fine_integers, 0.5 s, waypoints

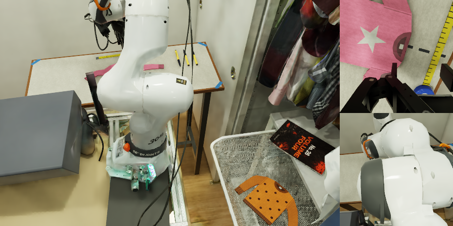R 616 141 48, 0 0 -100, 92 39 0, 65. Camera -564 -47 932, 65 -2 -76, -3 -100 0
61609,14132,4834,-17330,-26202,29,6535

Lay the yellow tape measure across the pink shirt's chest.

68175,5668,5914,-19859,-24276,-8,7067
